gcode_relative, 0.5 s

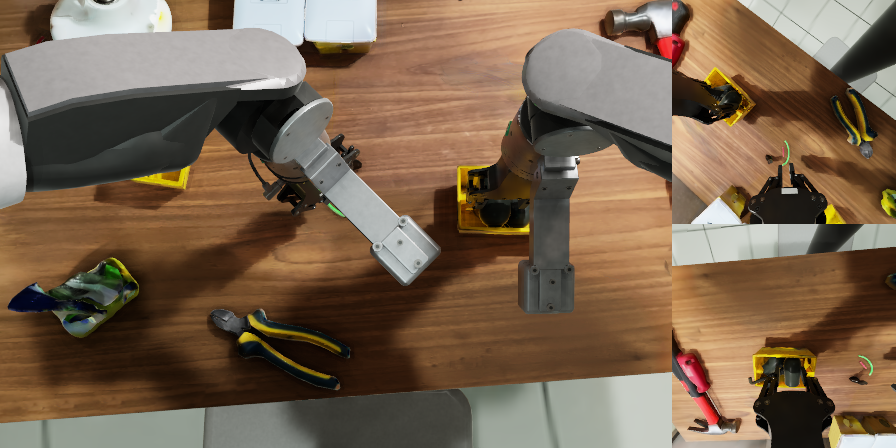R 379 -169 55, 0 0 -100, -1 100 0, 37. L 382 14 72, 6 -16 -99, -71 69 -15, 12. Camera 153 -4 850, 24 1 -97, 2 -100 -1

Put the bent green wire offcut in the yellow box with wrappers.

T1 G91 G1 X0.3 Y-0.2 Z8.4 A0.0 B0.0 C0.0 S37.2
T2 G91 G1 X-1.1 Y1.3 Z-41.0 A8.9 B3.9 C-0.6 S11.1
